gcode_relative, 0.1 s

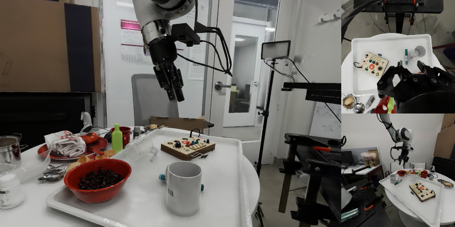R 523 9 252, -38 4 -93, 1 100 4, 52. Camera 338 484 307, 39 -90 -19, -92 -40 3

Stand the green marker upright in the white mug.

G91 G1 X7.7 Y5.8 Z-23.7 A-0.6 B0.7 C0.5 S52.2
